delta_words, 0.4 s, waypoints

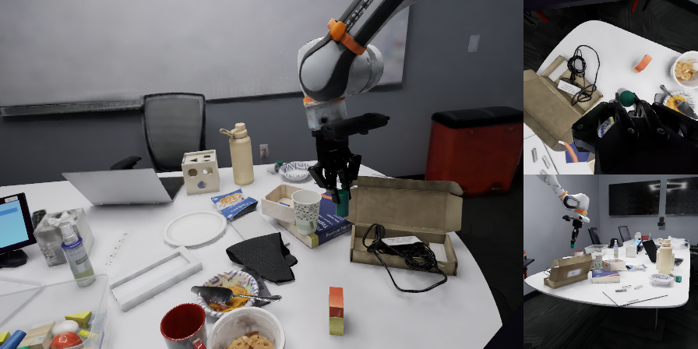R 156 366 653, 14 96 -25, -90 2 -45, 28. Camera 607, -3 41 91, 100 8 0

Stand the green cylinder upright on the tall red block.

R left 38 down 63 near 131 tipaway 1 cw 1 tipleft 1 close 28
